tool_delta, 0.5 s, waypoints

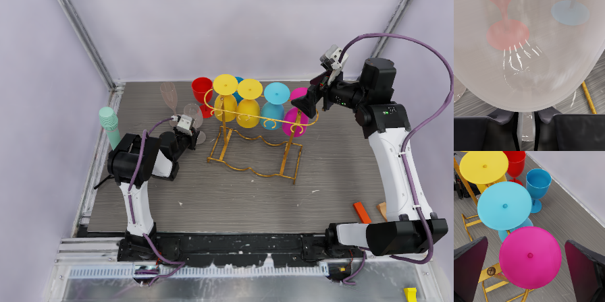R 204 588 525, -72 27 64, 65 -9 76, 86. L -144 916 616, 44 17 88, 89 -1 -45, 8. Camera 965, -2 87 50, 100 2 0

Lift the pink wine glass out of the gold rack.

R480507509500496504501 L501500500500501500492
